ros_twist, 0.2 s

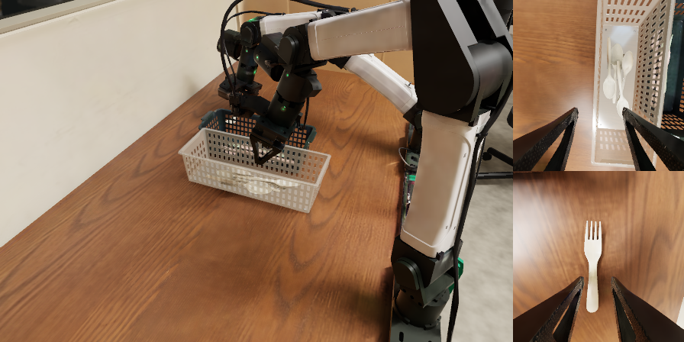R 553 -289 38, 21 14 -97, 97 -17 19, 39. L 328 67 141, 35 1 -94, 3 -100 1, 58. Camera 120 633 540, 30 -74 -60, -93 -37 0

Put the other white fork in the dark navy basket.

right_twist: {linear: {x: -0.005, y: -0.024, z: -0.005}, angular: {x: 0.02, y: 0.02, z: -0.04}}
right_gripper: {position: 0.040}
left_twist: {linear: {x: -0.074, y: 0.162, z: 0.029}, angular: {x: 0.02, y: 0.14, z: 0.00}}
left_gripper: {position: 0.091}
